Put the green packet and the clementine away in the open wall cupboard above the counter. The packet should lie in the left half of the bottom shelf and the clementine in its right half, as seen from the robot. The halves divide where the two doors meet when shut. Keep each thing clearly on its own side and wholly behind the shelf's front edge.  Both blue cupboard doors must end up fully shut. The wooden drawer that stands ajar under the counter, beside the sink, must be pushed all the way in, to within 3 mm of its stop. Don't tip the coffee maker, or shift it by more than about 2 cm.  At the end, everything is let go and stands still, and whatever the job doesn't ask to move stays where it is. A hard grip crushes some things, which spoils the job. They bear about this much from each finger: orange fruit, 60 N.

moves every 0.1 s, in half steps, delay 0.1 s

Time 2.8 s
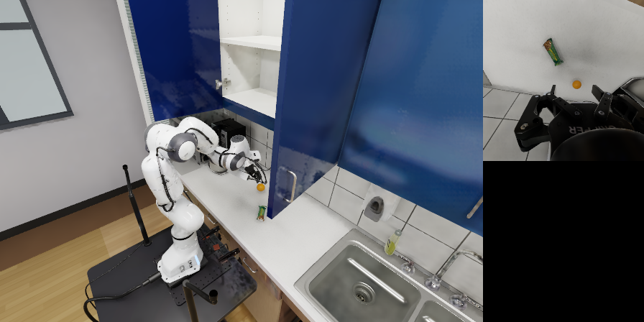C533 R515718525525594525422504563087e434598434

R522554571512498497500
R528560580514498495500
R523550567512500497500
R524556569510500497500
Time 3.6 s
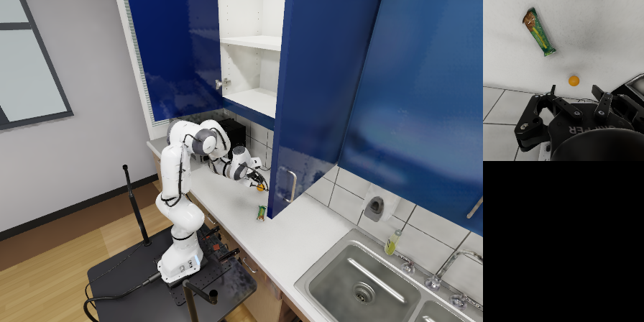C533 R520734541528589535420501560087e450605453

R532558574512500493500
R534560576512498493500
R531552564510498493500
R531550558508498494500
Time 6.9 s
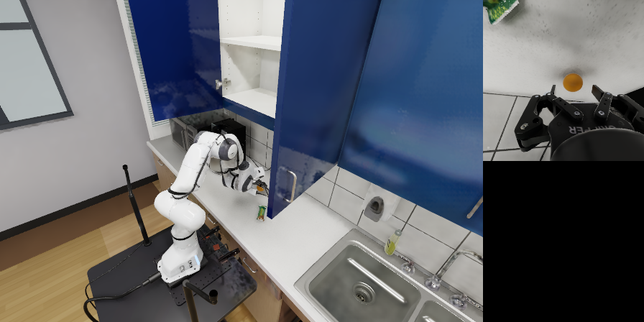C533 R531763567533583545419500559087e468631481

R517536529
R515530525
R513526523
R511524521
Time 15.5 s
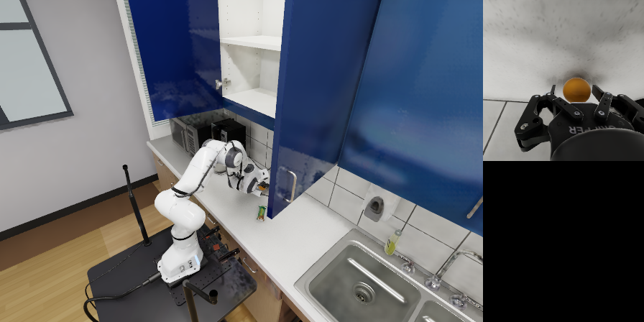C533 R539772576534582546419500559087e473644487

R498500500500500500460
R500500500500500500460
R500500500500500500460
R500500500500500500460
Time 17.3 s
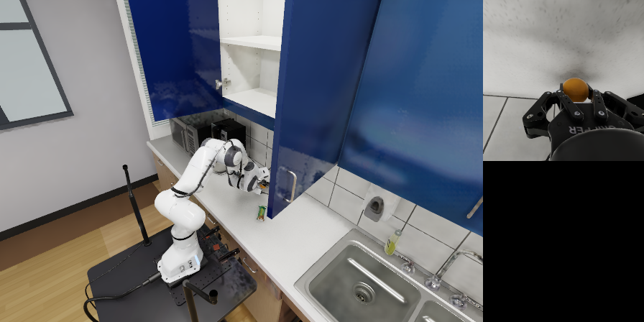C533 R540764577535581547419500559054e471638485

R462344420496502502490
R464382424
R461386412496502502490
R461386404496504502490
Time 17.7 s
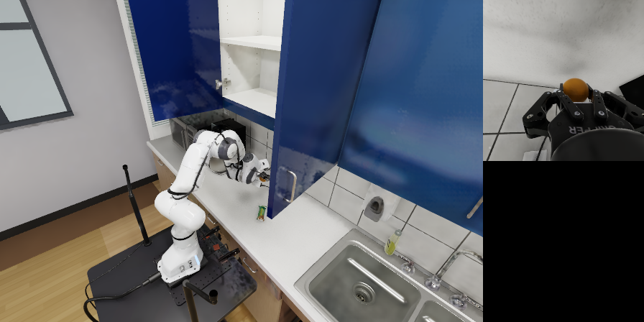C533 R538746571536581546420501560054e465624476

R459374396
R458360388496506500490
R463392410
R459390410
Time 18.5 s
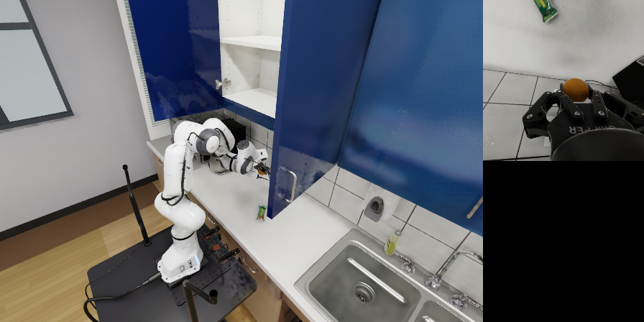C533 R533715549538582543424501565054e448604451

R463394410
R461392408500504500490
R461380402500504500490
R461364396500506498490
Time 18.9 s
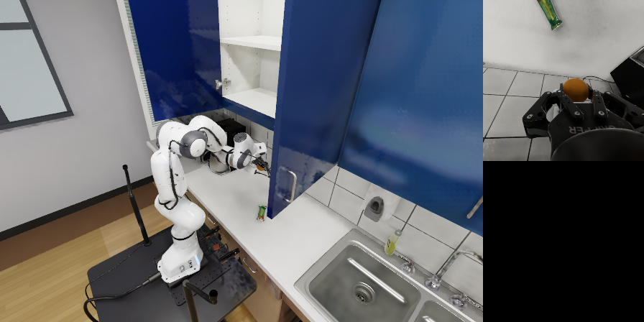C533 R530700539539582541426501568054e437599435

R460358392500506498490
R460358390500506498490
R460360392500506498490
R465362394502506496490
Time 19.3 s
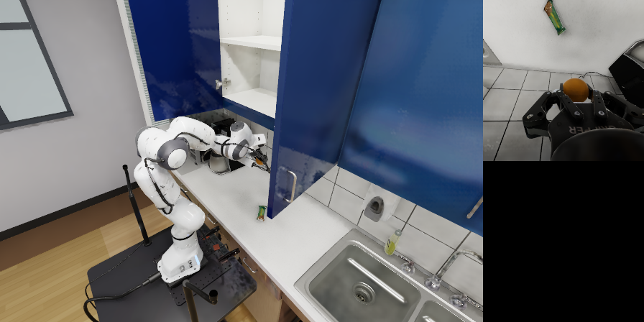C533 R526679526539583540430499571054e424599418

R469364398502506496490
R479362407500506496490
R487358413500506496490
R498350424498506496490
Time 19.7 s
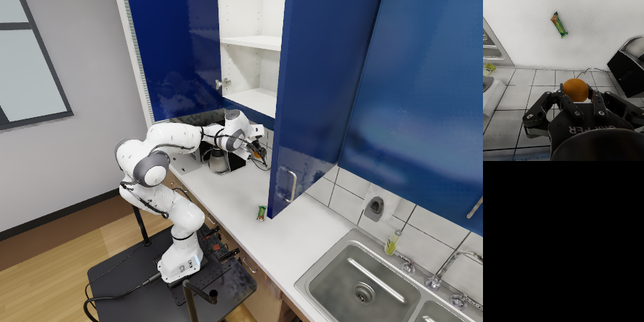C533 R523660513541583539433497575054e413603404

R506348430498506494490
R515346439496506494490
R523346445496504494490
R529346451496504496490
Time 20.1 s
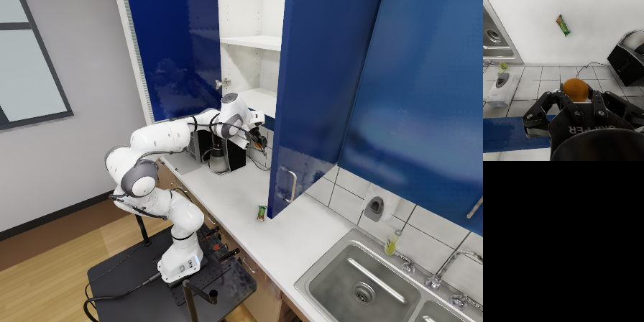C533 R523641504543582538437497578054e408606400

R534346458494504496490
R540346462494506496490
R546344468492506496490
R550344473492506496490
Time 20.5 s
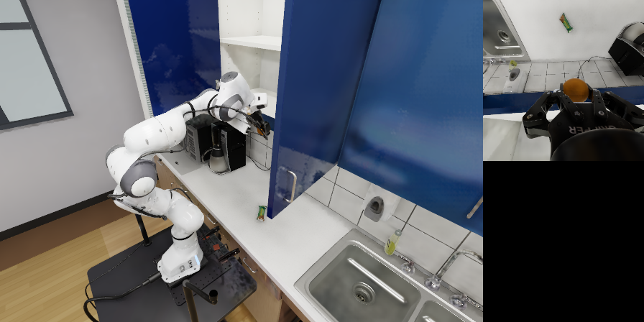C533 R526616495545582537442496581054e409605401

R551344475490506495490
R543388486490502495490
R534430498492500496490
R526466507492496496490
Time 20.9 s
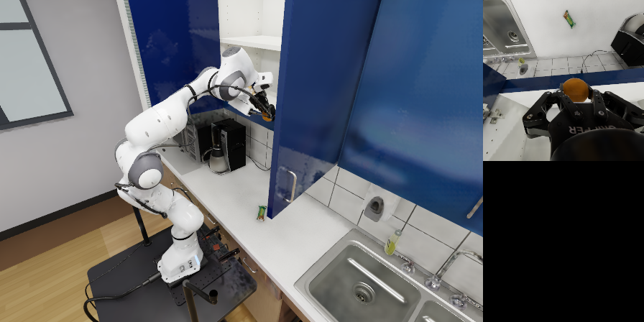C533 R530599491547582534446496584054e414603406

R518484507492496496490
R512488505492494496490
R508488502494494494490
R506490502494496494490
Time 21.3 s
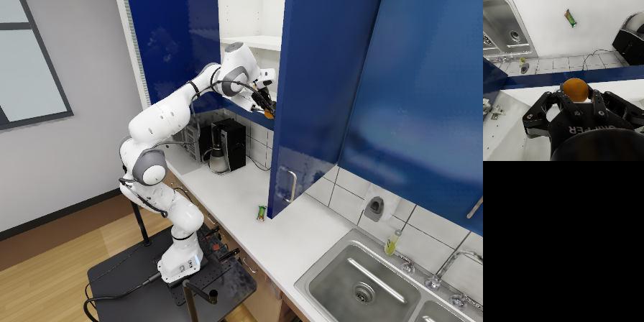C533 R532597492547582533445498584054e416602409

R502492502496496496490
R500496504
hold
hold
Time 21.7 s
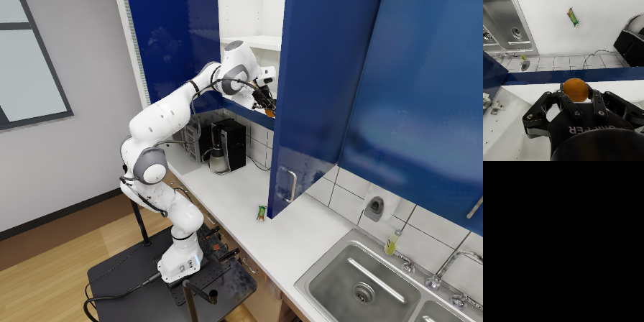C533 R533596492548582532444500583054e416601409

hold
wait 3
R523506517
R548508533
R571512550
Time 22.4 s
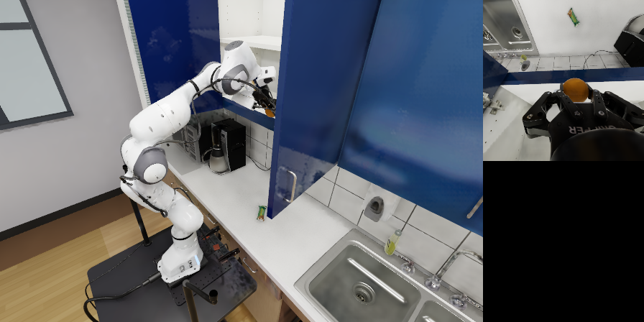C533 R533597492548582532444501583054e417601411

R566506545
R573506550
R577502552
R585500559506500498490
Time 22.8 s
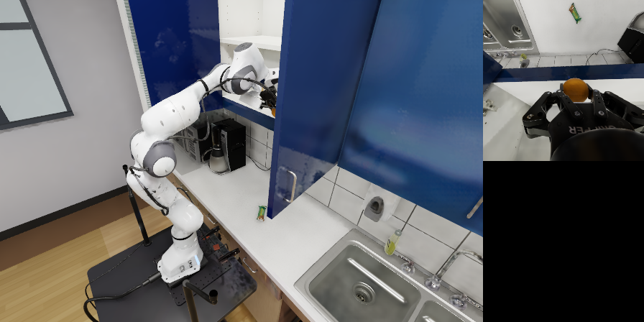C533 R543600499548583529445503583054e424599417

R568498550506498500490
R569498554508498500490
R573498558508498500490
R581498564508498500490
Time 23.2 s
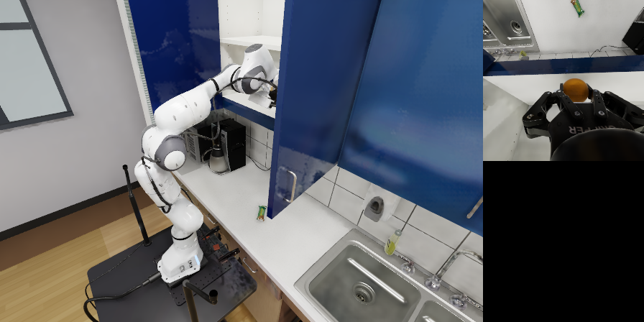C533 R553601505548583529445503584054e431598424

R565496553508496500490
R565500555508496498490
R561500551508498498490
R556502549508498498490
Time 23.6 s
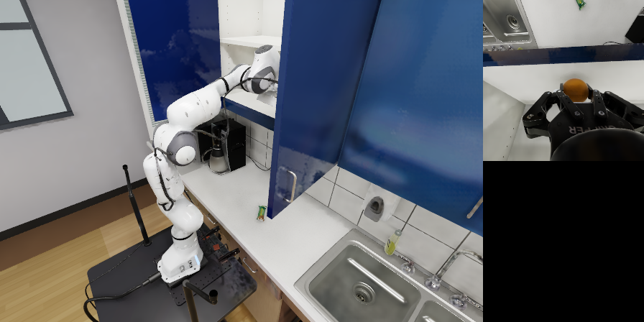C533 R562603511548583529445503583054e439598431

R550502545508498498490
R540506538508498498490
R530508532508498498490
R523508525508498500490
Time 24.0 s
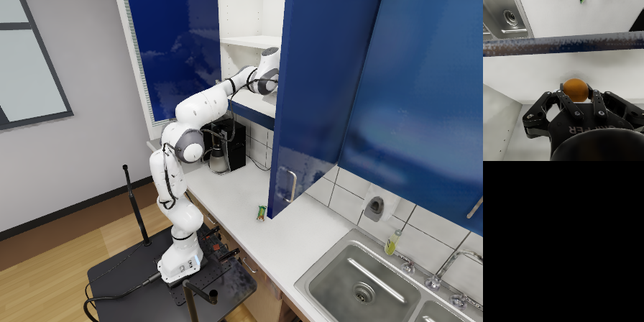C533 R568606515548583529445503584054e443599436

R515508521508496500490
R513506519508496498490
R511502515508498498490
R507504514508498498490
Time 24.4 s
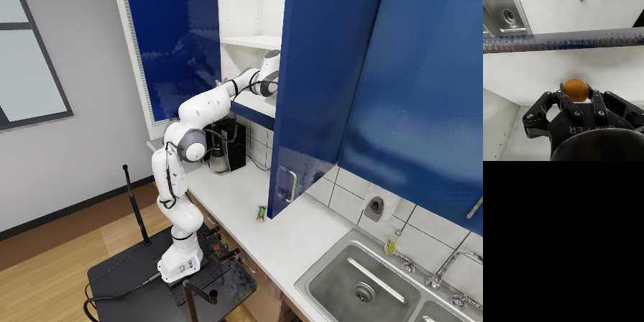C533 R569608516548583529445503583054e445600437

R505508512508498498490
R503510512508498498490
R501508510508498500526
R499506510508498500526
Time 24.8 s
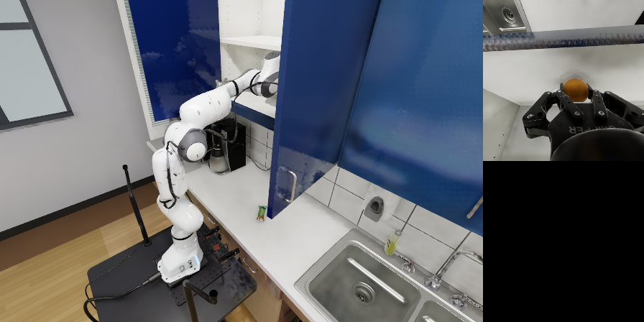C533 R570609517548583529445503583054e445600437

R500504508508498500526
R498502508508498500520
R498504508508498500510
R498504508506498500500
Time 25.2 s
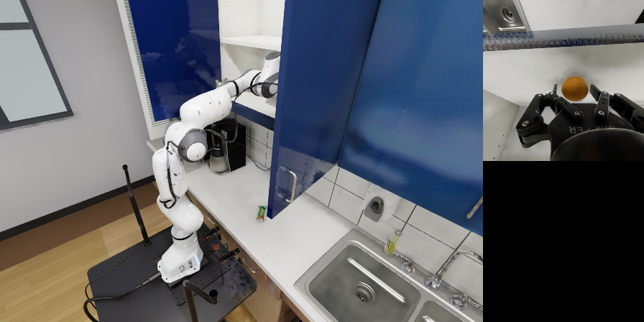C533 R571609517548582530445502583081e445600437

R494506506
R492504504
R490500501
R490498499
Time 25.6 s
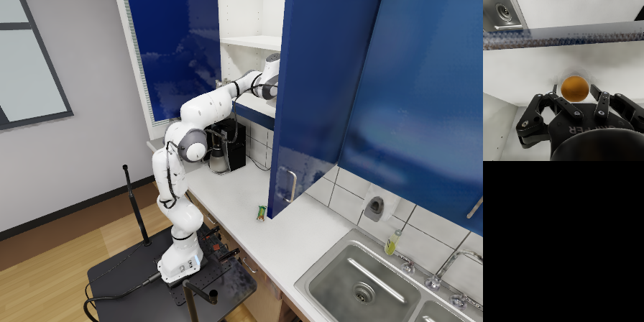C533 R571610518548582532444500583081e445600437

R492498500
R496498498
hold
hold
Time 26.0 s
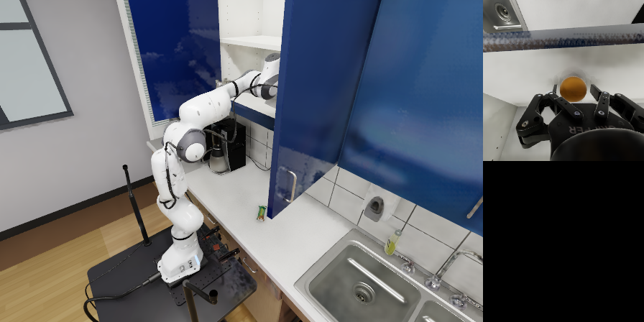C533 R570609518548582532444500583081e444599436

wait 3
R483470487
R461440474
R438436457500500500506
R423442444498500500506
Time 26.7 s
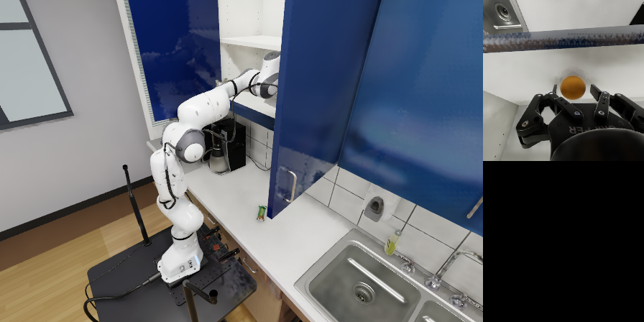C533 R567605516548581533444499583082e442599434

R415458437496502502505
R434482451
R433496448494502502500
R429502446494504500500
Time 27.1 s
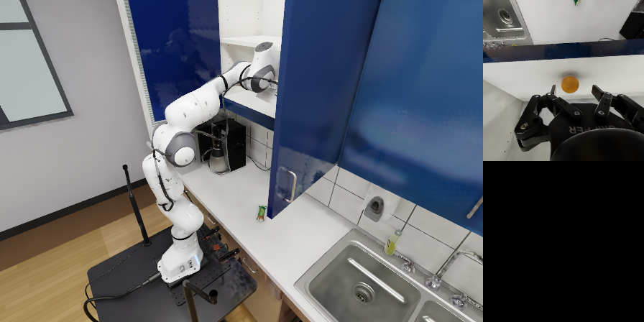C533 R557598509547581535443498582087e435598427

R419504440492504500500
R431504448494504500500
R425510446494504500500
R423520444494504500500
